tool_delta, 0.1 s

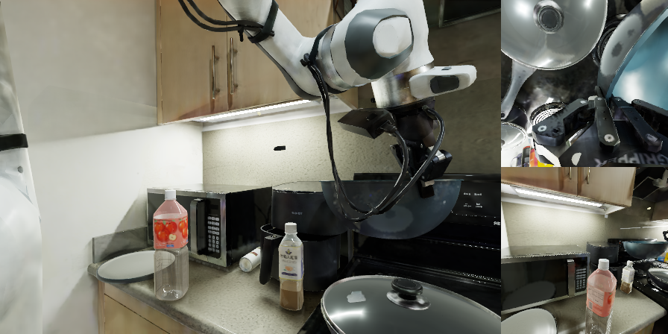R 319 45 446, 34 91 23, 2 -25 97, 7. Camera 316, 0 0 100, 100 1 0

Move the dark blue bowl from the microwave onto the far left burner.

R488508510501499498493
